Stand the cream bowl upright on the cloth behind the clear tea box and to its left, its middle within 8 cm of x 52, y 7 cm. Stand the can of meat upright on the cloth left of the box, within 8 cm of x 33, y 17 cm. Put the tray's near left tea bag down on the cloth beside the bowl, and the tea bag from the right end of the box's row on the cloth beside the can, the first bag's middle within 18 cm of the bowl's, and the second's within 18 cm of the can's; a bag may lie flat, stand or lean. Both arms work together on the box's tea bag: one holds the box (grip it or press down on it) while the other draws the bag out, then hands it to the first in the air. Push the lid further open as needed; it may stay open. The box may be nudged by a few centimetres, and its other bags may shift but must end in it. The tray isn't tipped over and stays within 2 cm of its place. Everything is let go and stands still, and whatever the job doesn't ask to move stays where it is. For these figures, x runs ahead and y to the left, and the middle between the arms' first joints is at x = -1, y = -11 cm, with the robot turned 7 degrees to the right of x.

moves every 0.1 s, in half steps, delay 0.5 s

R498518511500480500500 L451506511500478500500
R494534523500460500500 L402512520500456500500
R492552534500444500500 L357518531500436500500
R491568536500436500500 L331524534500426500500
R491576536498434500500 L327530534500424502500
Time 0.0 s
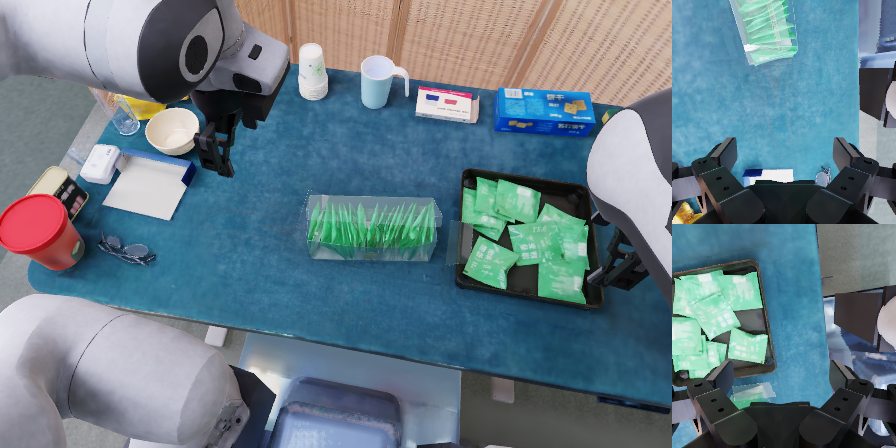C562 R584631307499600498468497405085e547545197 L464631348499600500473500404085e429545235

R493578536498432500500 L331534534498422502500
R494574536498432500500 L338536535498422502500
R494574536498430498500 L340532536496422503500
R494572536498430498500 L337530541496424503500
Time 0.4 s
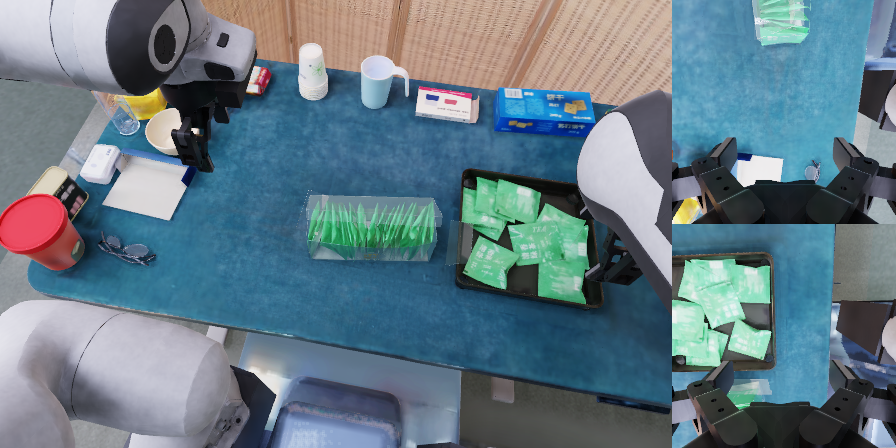C562 R583634311499600499485499401085e549544199 L451631352501600500492500400085e432544235

R493572536498430498500 L335528543496424503500
R493572538498430500500 L332528546494424503500
R495572538498430500500 L332530546494422503500
R496570535498430498500 L343532542494422503500
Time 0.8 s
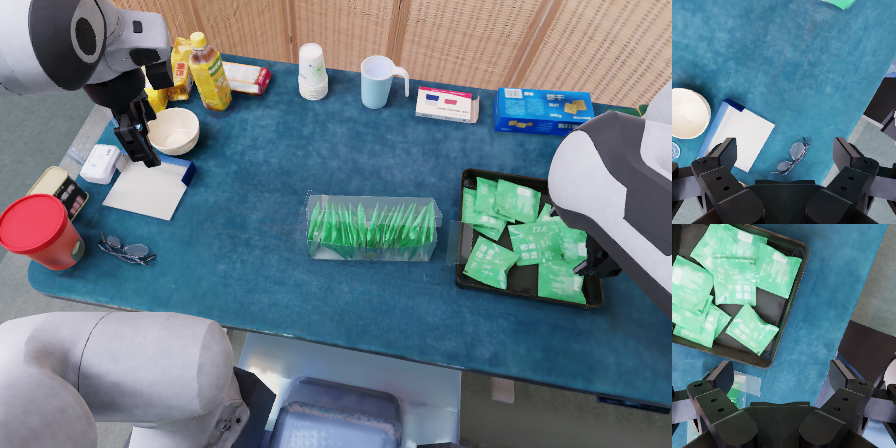C562 R582643316499600500518500402085e555540207 L425634356502600502531501405085e437542239

R498568533498430498500 L355534540494422503500
R498562531498430498500 L374540534494428501500
R497556529498430498500 L388544531494434501500
R494578532498448498500 L385568528496454499500
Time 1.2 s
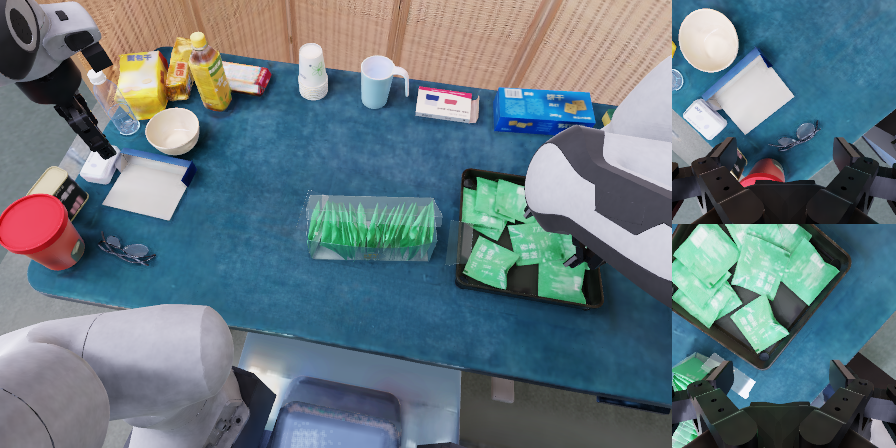C562 R580652322499600500550501414085e559538216 L401637361502600503565501424085e438539250

R488600535498466498500 L379588525496472499500
R485612529498482498500 L387604517496486499500
R482616522496490499500 L400610511496494499500
R484598513496494501500 L428592507
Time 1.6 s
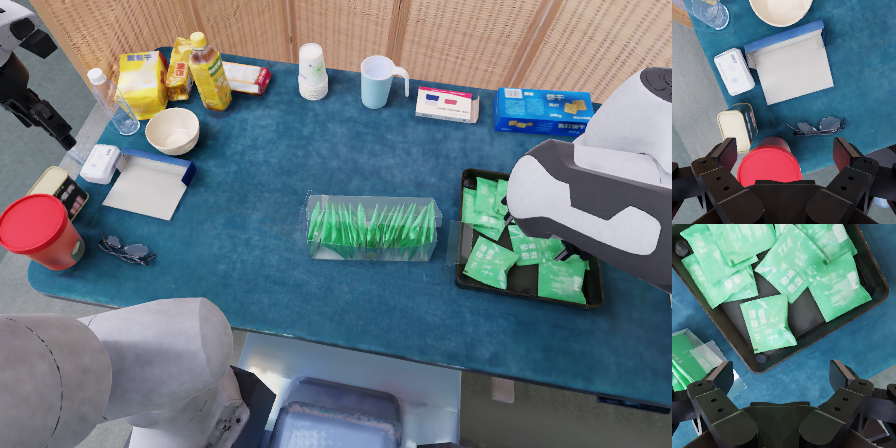C562 R579660326499600501576501436085e562537226 L380641365500600502588501453085e434537265

R487576508 L449572508
R493546507 L469542508
R497524507 L481520510
R498510509 L489508506
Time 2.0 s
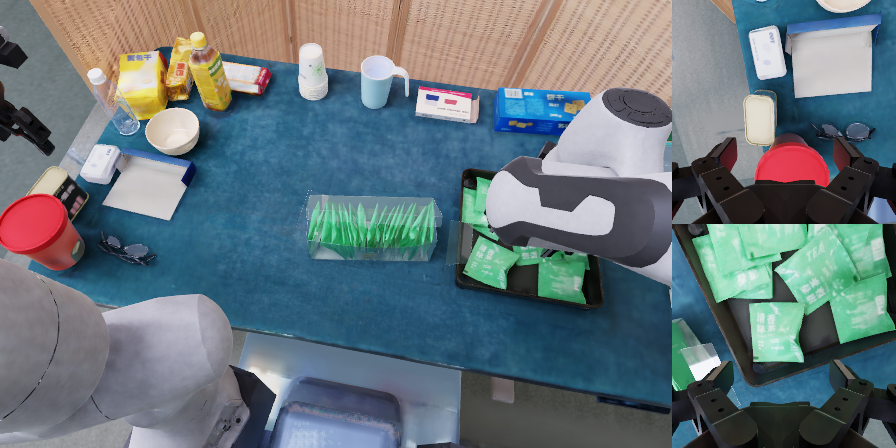C562 R577672330500600501586500449085e562537237 L364652367500600501595501467085e429538279

R497506507 L491502504
R497506507 L493504503
R497508505 L494504501
R496508503 L494506501
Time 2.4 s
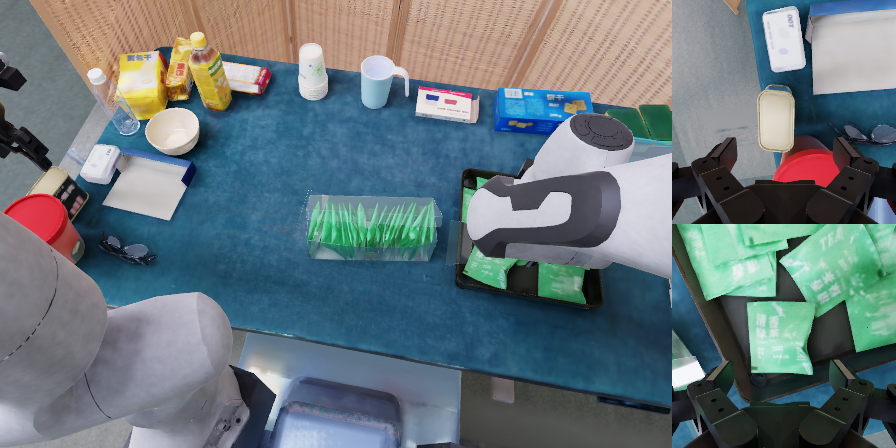C562 R575682330501600500587499450085e562539248 L357662367500600500595500468085e425540289

R498508502 L496506499
R500506502 L496504501
R500504502
hold
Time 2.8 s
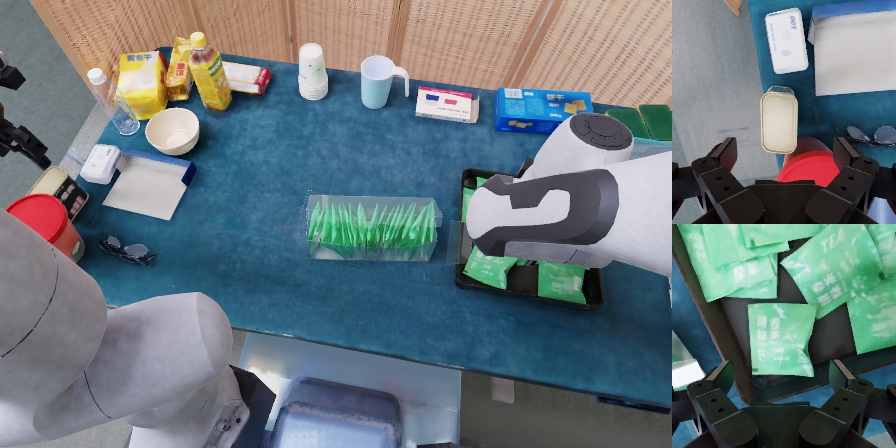C562 R575682331500600500587500451085e562539249 L356662367500600500595500468085e425541289

hold
hold
hold
hold
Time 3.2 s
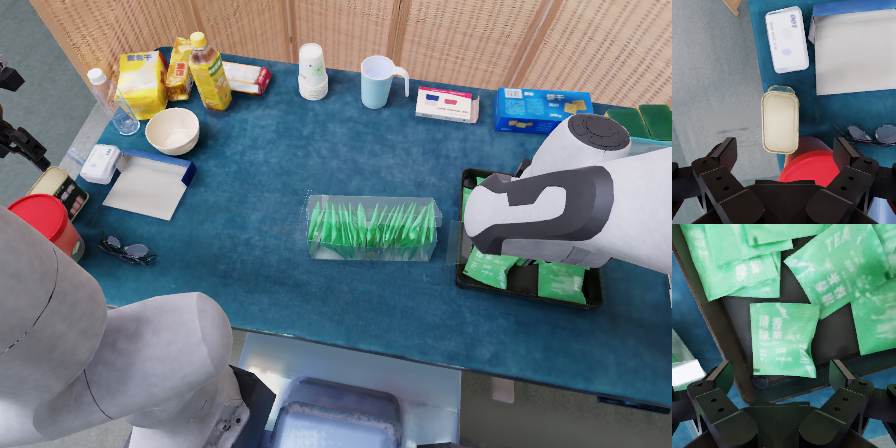C562 R575683331500600500587500451085e562539250 L356663367500600500595500467085e424541290

R500520500 L498530500
R502542502 L496560501
R502556502500498500500 L494576501
R502566500 L495588497
R502564498 L497584496
R498550500 L500564498
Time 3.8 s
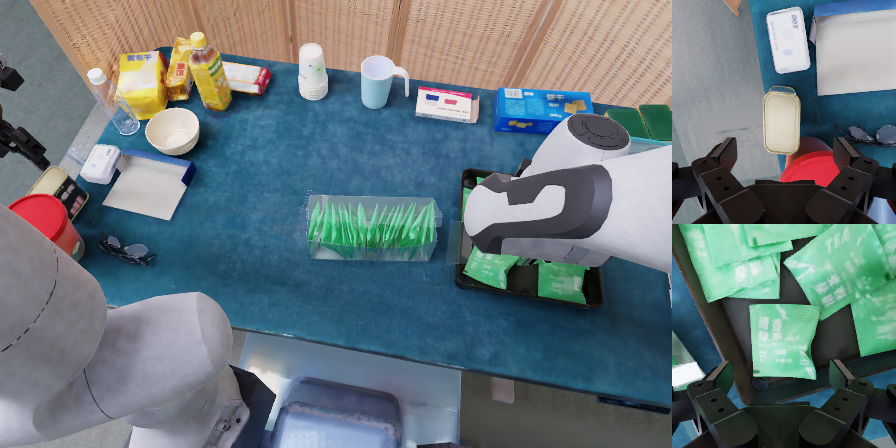C562 R575683331500600500587500451085e562539251 L355663368500600500595500467085e424541291

R496542503 L504552497
R493534505 L506542499
R493530505 L506534499
R495522505 L506524499
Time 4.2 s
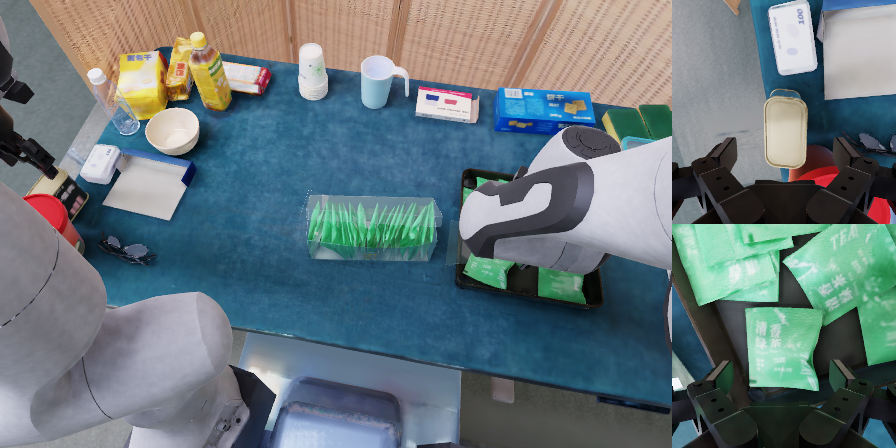C562 R576690331500600500587500451085e562541257 L354672368500600500595500468085e422543297

R495520505 L506522499
R497518505 L506520499
R496516503 L508520499
R496518503 L508522499
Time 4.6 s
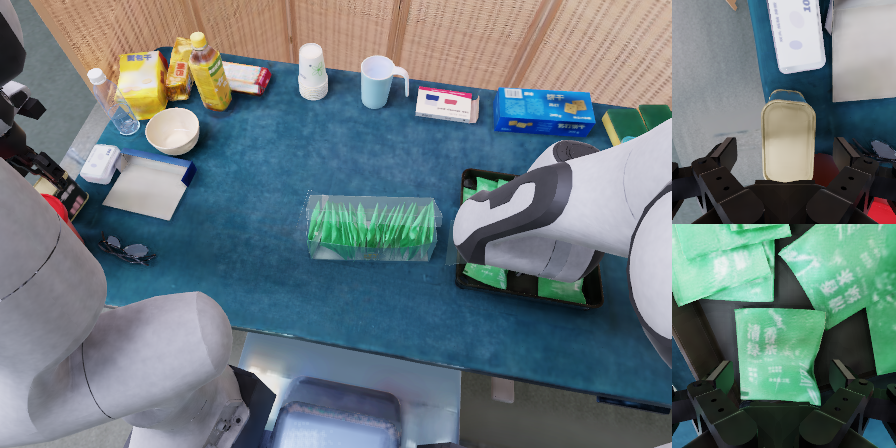C562 R576696331500600500588500452085e561543263 L354681368500600500595500468085e420546303

R496518503 L508524499
R496518503 L508522499
R496514503 L508516499
R498508502 L508510499
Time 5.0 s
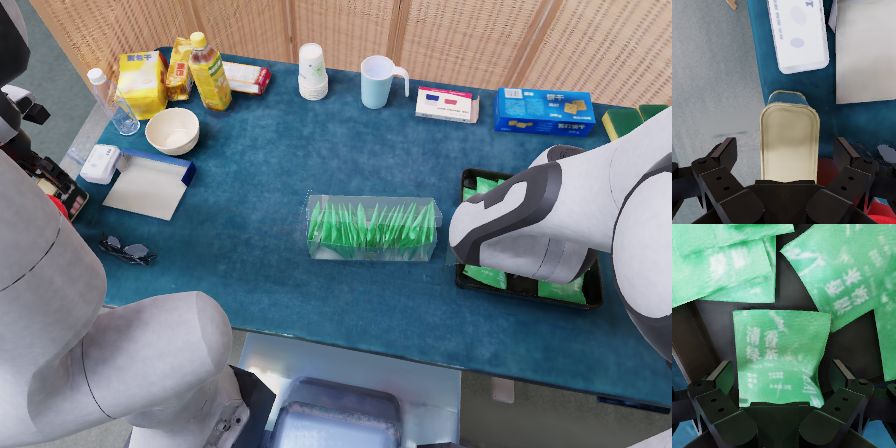C562 R576699331500600500588500452085e561545266 L353684368500600500595500468085e419548305

R498504502 L506504501
L506502501
L506502499
L506500499
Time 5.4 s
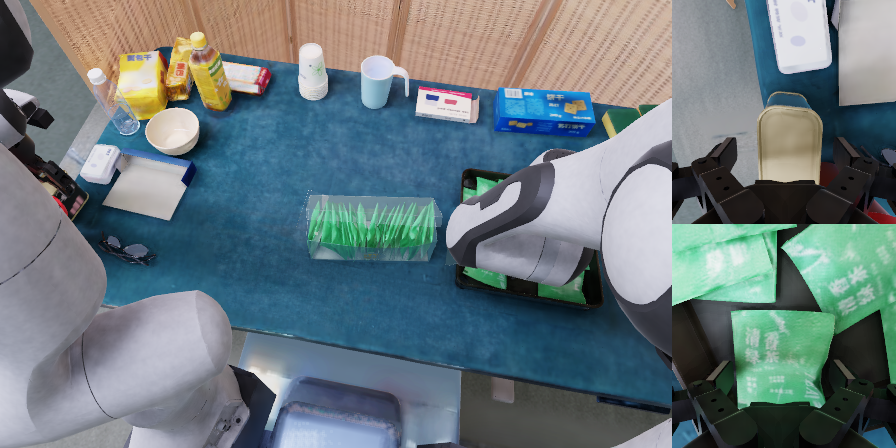C562 R576701331501600500588499452085e561546268 L353687368500600500595500468085e419549306

L504500497
L504500497
hold
hold
